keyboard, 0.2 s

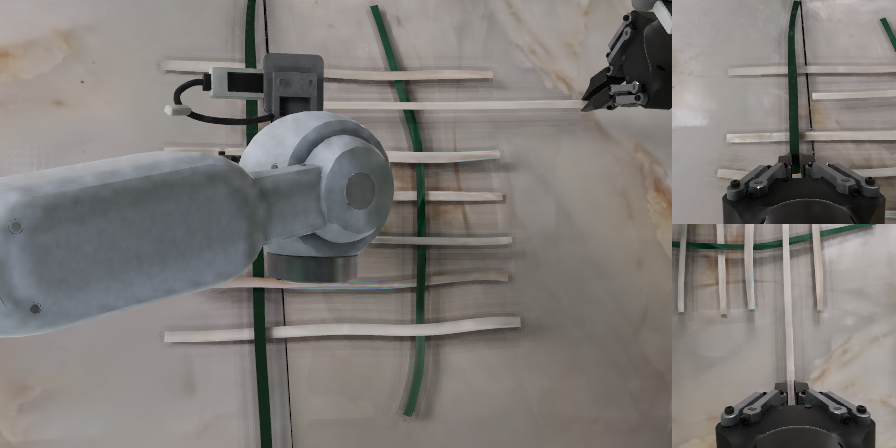R 422 834 377, -11 99 -1, -5 1 100, 8. L 97 855 288, -1 94 34, 100 0 5, 10. Camera 872, 19 94 27, 98 -20 0

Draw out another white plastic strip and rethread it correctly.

R> a1 f4 s1 j2 x4 L> a1 f2 x4
